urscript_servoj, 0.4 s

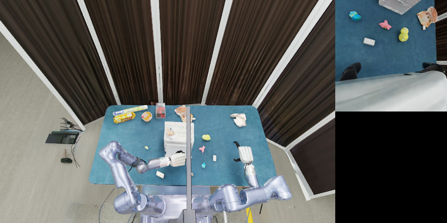R joints 11 -68 -2 -92 -82 90 -13, 341 -395 212, 48 42 -77, 85 -1 52, 105, tips -7 67 139, -11 157 137, -22 85 85, -38 77 76, -54 79 68. L joints -68 -75 -4 -117 67 42 80, 306 -13 188, 46 -2 -89, -4 -100 0, 69, tips -5 82 129, 6 137 143, 19 82 84, 31 76 70, 49 80 63. Camera -117 45 1411, 54 1 -84, 0 -100 -1
servoj([0.1981, -1.1878, -0.0353, -1.6003, -1.4335, 1.5715, -0.2188]) # right
rq_move(0) # right
set_thumb([-0.007, 0.067, 0.139]) # right
set_index([-0.011, 0.157, 0.137]) # right
set_middle([-0.022, 0.085, 0.085]) # right
set_ring([-0.038, 0.077, 0.076]) # right
set_little([-0.054, 0.079, 0.068]) # right
servoj([-1.1793, -1.3174, -0.0723, -2.0402, 1.1647, 0.7303, 1.4015]) # left
rq_move(84) # left
set_thumb([-0.005, 0.082, 0.129]) # left
set_index([0.006, 0.137, 0.143]) # left
set_middle([0.019, 0.082, 0.084]) # left
set_ring([0.031, 0.076, 0.070]) # left
set_little([0.049, 0.080, 0.063]) # left

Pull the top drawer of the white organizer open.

servoj([-1.1836, -1.3065, -0.0717, -2.0752, 1.1406, 0.7244, 1.3977]) # left
rq_move(117) # left
set_thumb([-0.005, 0.081, 0.129]) # left
set_index([0.007, 0.136, 0.143]) # left
